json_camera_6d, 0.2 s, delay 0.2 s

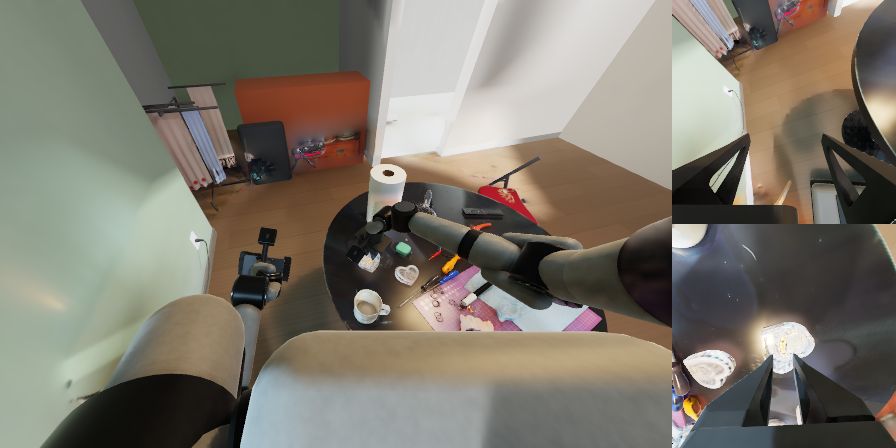R 116 104 756, 1 70 71, -74 -47 48, 24. L -203 111 680, -13 -9 99, 98 15 14, 89. Base. Camera 668, -1 -70 -72
{"right": {"position": [0.116, 0.104, 0.756], "rotation": [-0.676, 0.528, -0.515, -0.737, -0.474, 0.482], "gripper": 0.024}, "left": {"position": [-0.203, 0.111, 0.680], "rotation": [0.163, -0.984, -0.071, 0.978, 0.151, 0.145], "gripper": 0.089}, "base": [0.000, 0.000, 0.000]}

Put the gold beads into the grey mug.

{"right": {"position": [0.118, 0.114, 0.768], "rotation": [-0.675, 0.530, -0.513, -0.738, -0.476, 0.479], "gripper": 0.024}, "left": {"position": [-0.203, 0.111, 0.680], "rotation": [0.163, -0.984, -0.073, 0.978, 0.151, 0.145], "gripper": 0.089}, "base": [0.000, 0.000, -0.001]}
